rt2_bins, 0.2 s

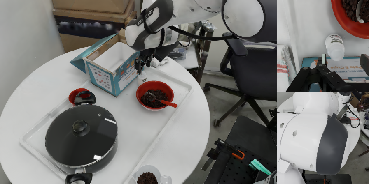R 622 -219 103, 11 1 -99, 1 100 1, 63. Camera 221 381 749, 39 -54 -74, -81 -58 0

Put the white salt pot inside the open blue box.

0 129 128 116 128 128 128 75
